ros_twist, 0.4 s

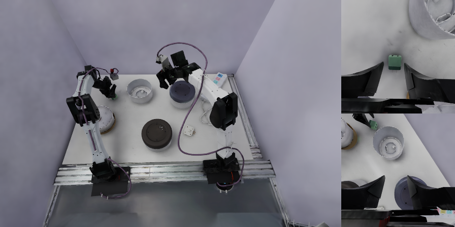R 471 -15 209, 46 63 -62, 81 -58 2, 70. L 539 355 46, 35 -46 -82, -79 -61 0, 65. Camera -135 6 857, 51 -5 -86, -8 -100 2

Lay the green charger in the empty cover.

right_twist: {linear: {x: 0.000, y: 0.000, z: 0.000}, angular: {x: 0.00, y: 0.00, z: 0.00}}
right_gripper: {position: 0.069}
left_twist: {linear: {x: -0.001, y: -0.001, z: -0.011}, angular: {x: 0.00, y: 0.00, z: 0.00}}
left_gripper: {position: 0.066}
